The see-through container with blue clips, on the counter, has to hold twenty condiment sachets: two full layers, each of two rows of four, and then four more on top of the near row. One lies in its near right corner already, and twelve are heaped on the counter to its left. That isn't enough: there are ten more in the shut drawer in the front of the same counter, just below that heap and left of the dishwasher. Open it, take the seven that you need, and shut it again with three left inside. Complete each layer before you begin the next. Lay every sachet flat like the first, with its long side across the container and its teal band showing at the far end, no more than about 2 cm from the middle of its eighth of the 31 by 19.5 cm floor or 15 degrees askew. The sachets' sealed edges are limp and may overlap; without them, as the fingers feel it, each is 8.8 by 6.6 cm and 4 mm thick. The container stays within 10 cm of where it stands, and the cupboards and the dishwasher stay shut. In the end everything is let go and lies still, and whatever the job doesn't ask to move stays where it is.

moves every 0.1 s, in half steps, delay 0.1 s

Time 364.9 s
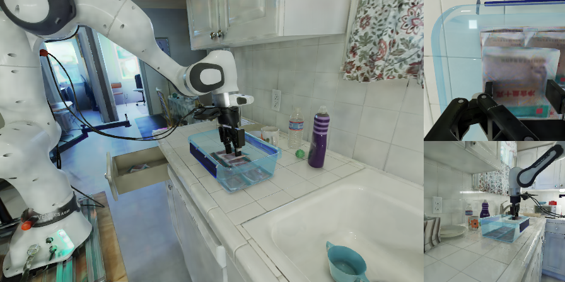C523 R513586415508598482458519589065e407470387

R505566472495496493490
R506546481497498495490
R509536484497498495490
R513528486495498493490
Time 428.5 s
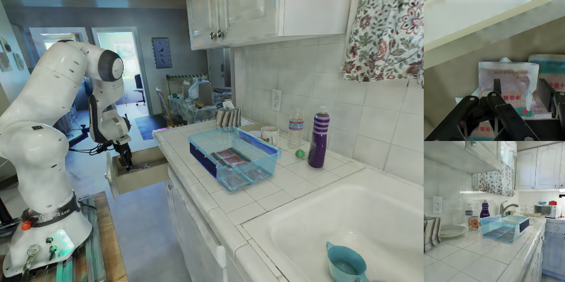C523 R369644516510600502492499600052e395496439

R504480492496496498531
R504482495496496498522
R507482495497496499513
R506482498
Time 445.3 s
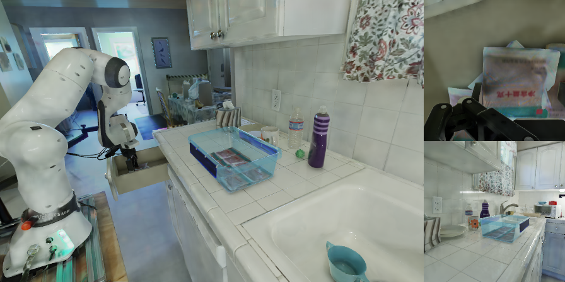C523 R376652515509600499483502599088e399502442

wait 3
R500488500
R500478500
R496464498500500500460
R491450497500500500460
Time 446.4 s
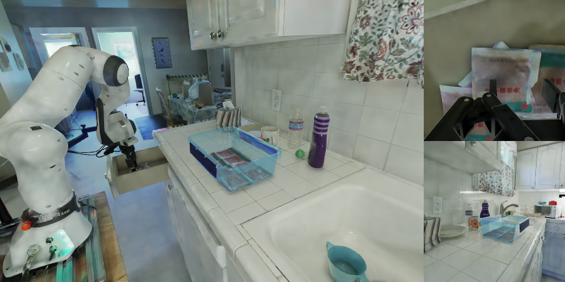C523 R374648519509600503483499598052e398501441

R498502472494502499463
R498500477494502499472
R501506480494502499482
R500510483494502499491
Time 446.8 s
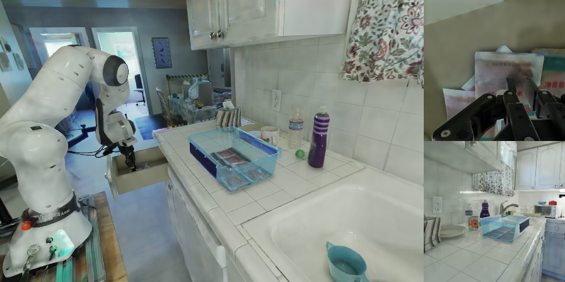C523 R374649518509600502483500599014e398501441

R500514483
R500512486
R500508490
R500502493
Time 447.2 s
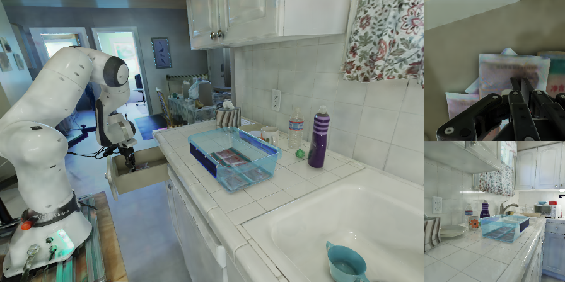C523 R374651516509600501483501599009e398501441

R501502494
R501502494
R501502494
R501502494
R501502494
R501502494
R501502494
R501502494
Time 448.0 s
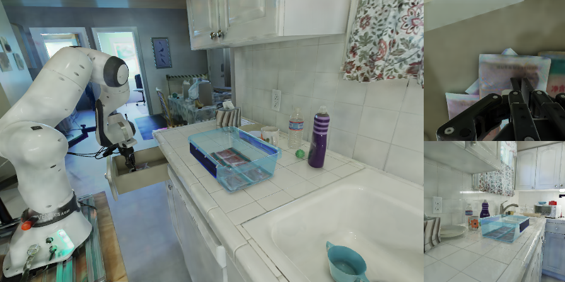C523 R374651516509600500483501599009e398501442

R501500494
R501500494
R501500494
R499500496
R499500496
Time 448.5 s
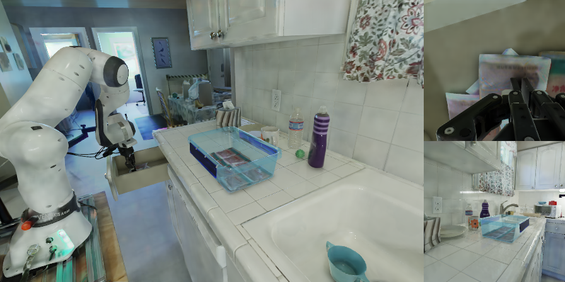C523 R374651516509600500484502599009e398501442

hold
hold
hold
R498488497501500504500
R495476496498500508500
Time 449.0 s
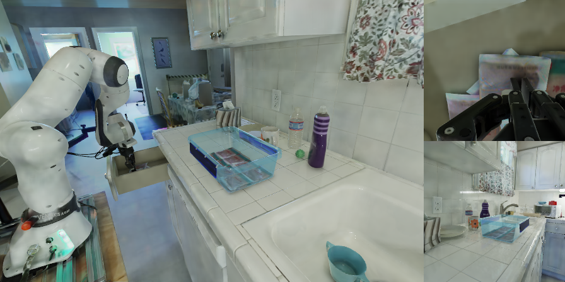C523 R374651516509600499484502599009e398501441

R474474491499498516520
R455472487498496521520
R459476490501496519518
R455478492501496519509
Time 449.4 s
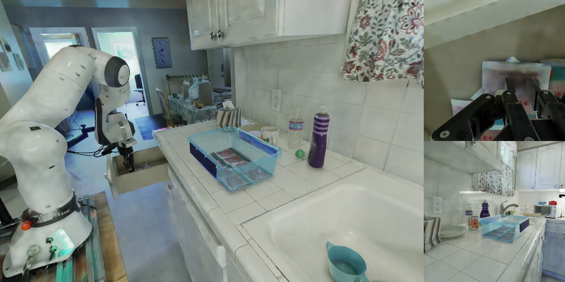C523 R370650514503600497485504599025e399501441

R456482496501496519500
R454484497504496519500
R461486503504498517500
R467494506505498514500
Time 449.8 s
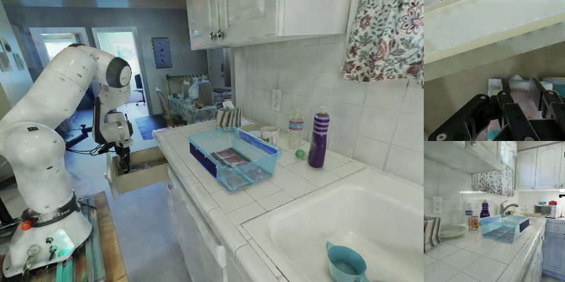C523 R365649512497600495485505599030e401501440

R474498508506498513500
R476500512506496513500
R480498514507496510500
R486498515507498510500
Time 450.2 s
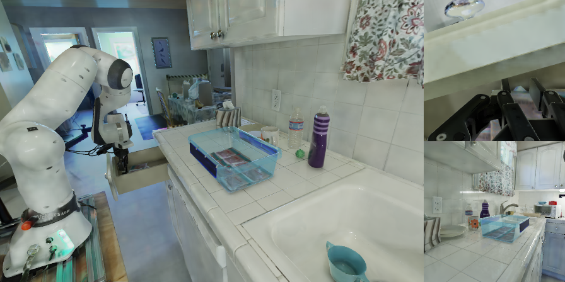C523 R362650510494600494485505599030e402502440

R488500518507498507500
R492502520507498507500
R493500522509498506500
R495496525509498506500
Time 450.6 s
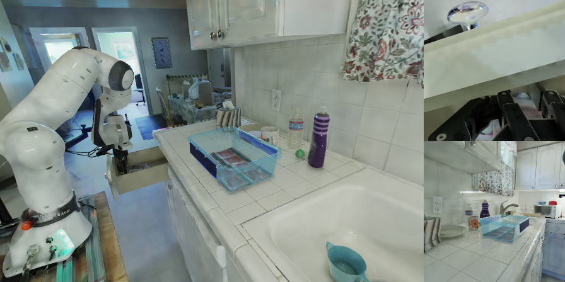C523 R361652509493600493485506599030e402504441

R497492527509498506500
R499490527508498504500
R499490527509498503500
R499490527509498503500
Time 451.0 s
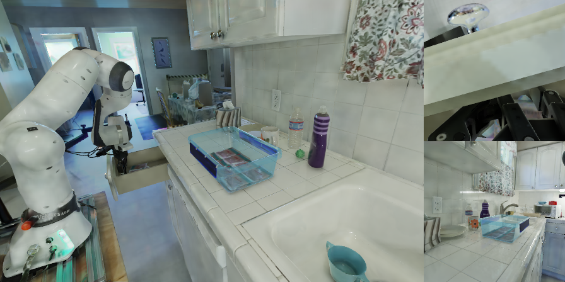C523 R361652509492599493485506599030e403504441

R499492523508498504500
R500494514504498502500
R500498507
hold
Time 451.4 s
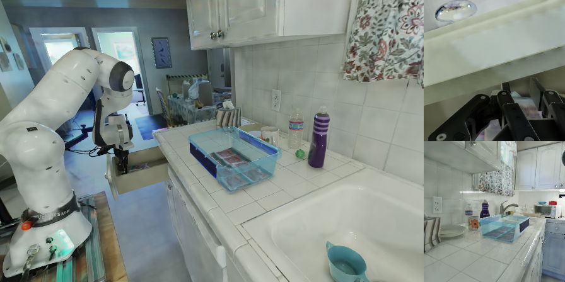C523 R361651512491600496484502599030e403504441

R496500501
R494500499
hold
hold
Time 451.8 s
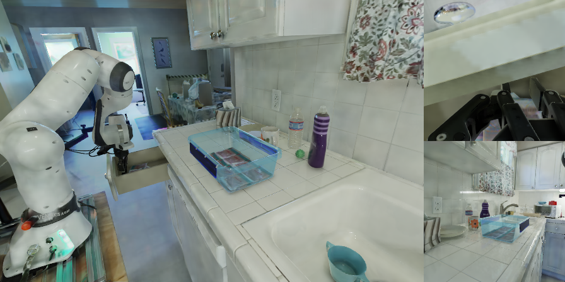C523 R360651512490599496484502599030e403504441

hold
hold
hold
hold
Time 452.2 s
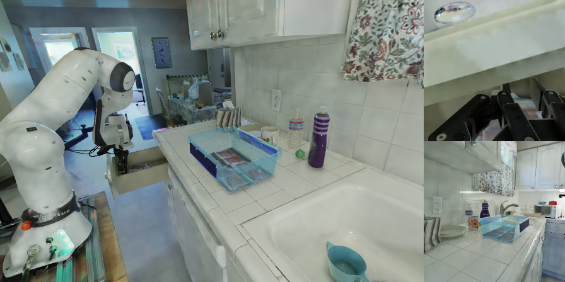C523 R360651512490599497484502599030e404504441

hold
R513500501
R523500501
R534500503
R538500503
R541500503
R542498500
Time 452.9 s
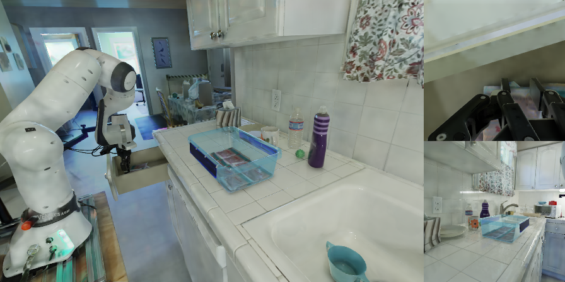C523 R365651513490600497485501599030e405504440

R543498499
R543496499
R545496498
R545496498
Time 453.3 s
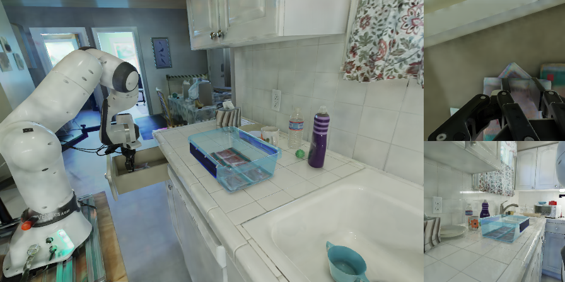C523 R371651514490600498485501599030e408504438

R531498496
R517498496
R503484493
R493470493
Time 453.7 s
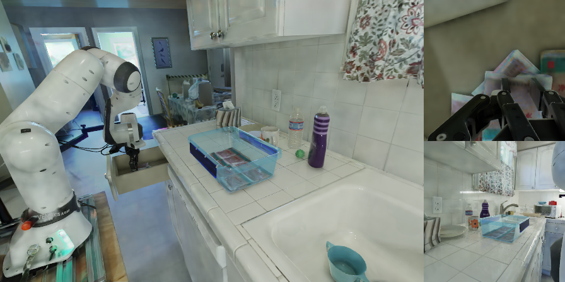C523 R376650514490600498485500599030e411504437

R516462499499498496540
R544458501499498491540
R563460500499498488540
R567462498499498488540
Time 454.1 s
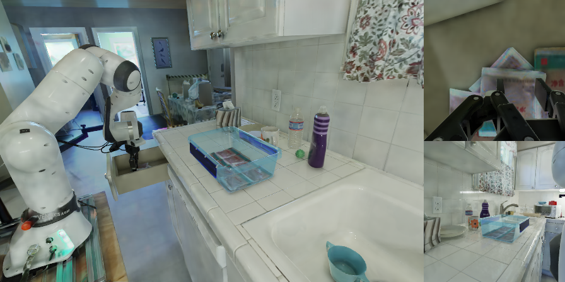C523 R378647516491600499484500599046e411503436

R558466496499498488538
R540474494499498491529
R533478494499498491520
R529480492499498491511
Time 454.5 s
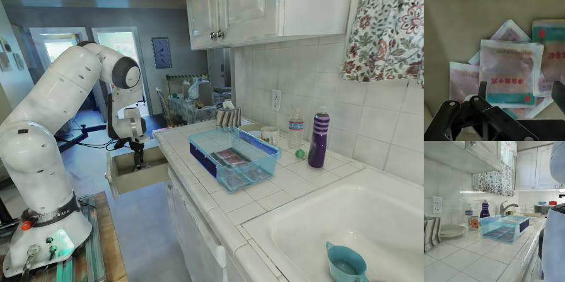C523 R385644517494600500485499599081e412501434

R531482493499498491500
R533482492499498491500
R536482492499496491500
R534482493499496491500
